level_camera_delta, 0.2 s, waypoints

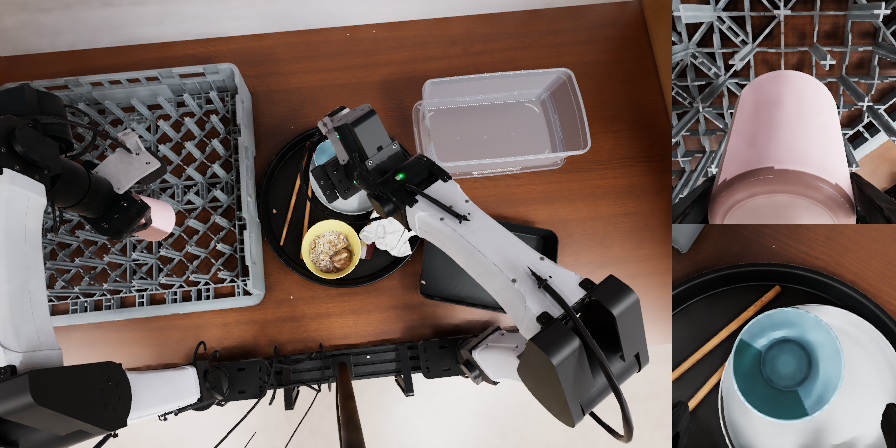R 14 638 239, -32 83 45, 82 0 57, 93. L -329 575 129, -1 100 -1, 78 0 -62, 61. Camera 778, 0 98 19, 100 0 0

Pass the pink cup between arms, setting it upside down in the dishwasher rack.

R499509503499500499501 L499509497498500499479
